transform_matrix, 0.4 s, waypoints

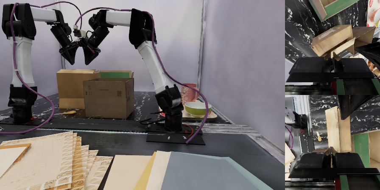R 252 136 252, 4 70 -71, 100 -5 0, 0. L 306 244 252, 23 -44 -87, -36 -87 34, 8. Camera -557 -257 250, 97 12 -20, 12 -99 0
right matrix: 0.036 0.999 0.038 0.252 0.709 -0.052 0.703 0.136 0.704 0.001 -0.710 0.252; gripper: 0.000
left matrix: 0.903 -0.361 0.233 0.306 -0.234 -0.868 -0.438 0.244 0.361 0.341 -0.868 0.252; gripper: 0.008

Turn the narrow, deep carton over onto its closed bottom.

right matrix: 0.437 0.900 -0.007 0.248 0.619 -0.295 0.728 0.117 0.652 -0.322 -0.686 0.256
left matrix: 0.963 -0.084 0.256 0.301 0.042 -0.891 -0.451 0.267 0.266 0.445 -0.855 0.265; gripper: 0.018
